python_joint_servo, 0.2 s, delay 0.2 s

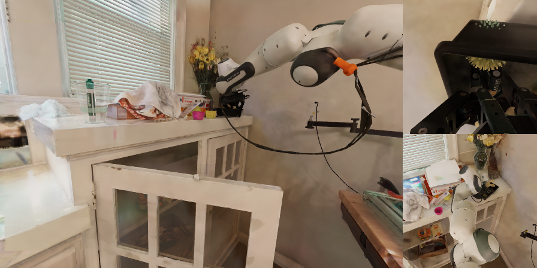R joints -11 65 -51 -49 12 119 47, 635 -574 23, -13 -58 -80, 98 7 -21, 26. Camera 394 490 73, 41 -90 -18, -91 -42 5
arm.servo_j([-0.199, 1.138, -0.882, -0.860, 0.203, 2.082, 0.822])
arm.gripper.move(0.026)

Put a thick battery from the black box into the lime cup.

arm.servo_j([-0.207, 1.145, -0.875, -0.845, 0.203, 2.064, 0.826])
arm.gripper.move(0.000)
